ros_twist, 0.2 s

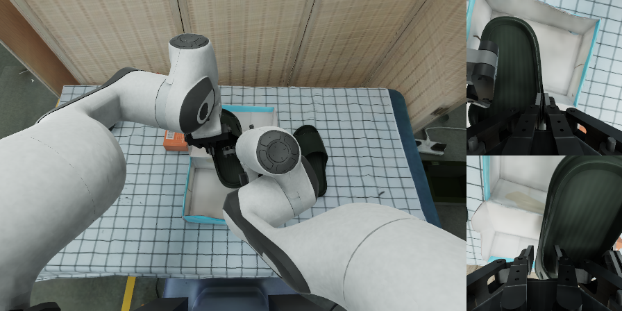R 523 -66 201, 43 12 -89, -22 98 3, 26. L 518 26 206, -21 -3 -98, -16 99 0, 3. Camera 230 -35 861, 38 0 -93, -2 -100 -1

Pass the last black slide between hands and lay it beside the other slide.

right_twist: {linear: {x: 0.006, y: -0.003, z: -0.001}, angular: {x: 0.00, y: 0.00, z: 0.00}}
right_gripper: {position: 0.000}
left_twist: {linear: {x: 0.000, y: 0.000, z: 0.000}, angular: {x: 0.00, y: 0.00, z: 0.00}}
left_gripper: {position: 0.000}
